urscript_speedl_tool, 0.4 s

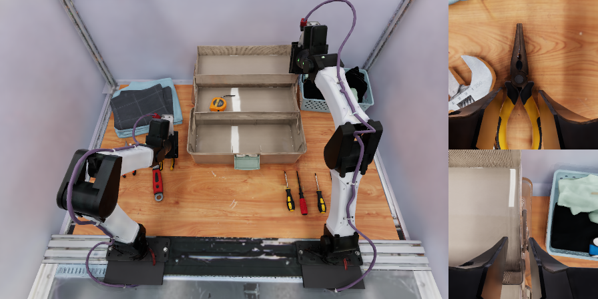R 254 625 715, 0 54 84, 100 0 0, 26. L -233 835 486, -3 75 67, 100 5 -1, 45. Camera 854, -1 86 50, 100 2 0

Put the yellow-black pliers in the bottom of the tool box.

speedl(in_tool([0.000, 0.000, 0.000, 0.00, 0.00, 0.00]), a=5) # right
rq_move(179) # right
speedl(in_tool([0.004, 0.001, -0.002, 0.00, 0.01, 0.00]), a=5) # left
rq_move(133) # left
